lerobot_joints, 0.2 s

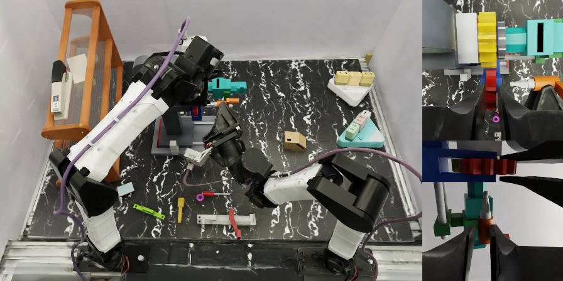R joints 56 100 39 75 25 -103, 330 3 251, 84 50 23, -26 -1 97, 18. L joints -42 103 120 -70 -28 -32, 344 69 288, 70 0 -72, -1 -100 -1, 12. Camera -172 -4 921, 52 4 -85, 2 -100 -4
{"right_j1.pos": 56.0, "right_j2.pos": 99.5, "right_j3.pos": 39.1, "right_j4.pos": 75.2, "right_j5.pos": 24.5, "right_j6.pos": -103.3, "right_grip.pos": 20, "left_j1.pos": -42.5, "left_j2.pos": 102.8, "left_j3.pos": 119.5, "left_j4.pos": -70.5, "left_j5.pos": -28.0, "left_j6.pos": -32.2, "left_grip.pos": 14}

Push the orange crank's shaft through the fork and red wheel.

{"right_j1.pos": 56.0, "right_j2.pos": 99.5, "right_j3.pos": 39.1, "right_j4.pos": 75.2, "right_j5.pos": 24.5, "right_j6.pos": -103.3, "right_grip.pos": 0, "left_j1.pos": -41.9, "left_j2.pos": 103.5, "left_j3.pos": 120.1, "left_j4.pos": -70.2, "left_j5.pos": -28.0, "left_j6.pos": -32.1, "left_grip.pos": 1}
